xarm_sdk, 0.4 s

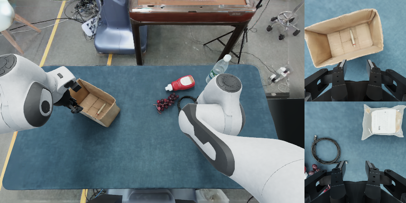R 492 -211 165, 2 1 -100, -100 -5 -2, 40. L 481 314 255, 11 -5 -99, -67 -75 -3, 40. Camera 252 -17 883, 39 2 -92, 6 -100 0
right.set_servo_cartesian([491.7, -210.6, 164.6, -179.1, 0.5, -87.1])
right.set_gripper_position(401)
left.set_servo_cartesian([480.7, 314.4, 255.1, -178.2, -6.6, -41.9])
left.set_gripper_position(398)

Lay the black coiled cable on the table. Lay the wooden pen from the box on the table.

right.set_servo_cartesian([547.4, -199.6, 111.1, -179.8, -0.1, -87.5])
left.set_servo_cartesian([531.9, 326.3, 232.0, -180.2, -8.2, -28.7])
left.set_gripper_position(403)
